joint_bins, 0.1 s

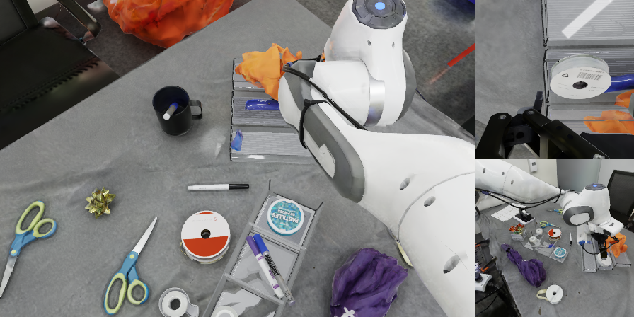R joints -35 62 -3 -56 0 134 7, 676 -520 129, 19 -19 -96, 71 71 0, 88. Camera 425 -63 804, 35 -29 -89, -64 -77 0

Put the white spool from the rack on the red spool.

128 128 128 128 128 129 128 255
